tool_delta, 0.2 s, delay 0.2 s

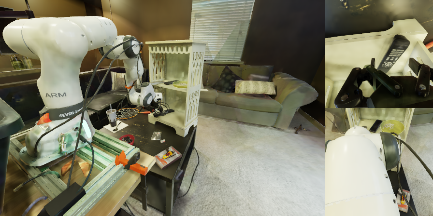R -39 513 1091, 26 84 47, -75 -13 65, 76. Camera 674, 0 41 91, 100 0 0

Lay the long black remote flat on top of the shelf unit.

R498498507499499501501
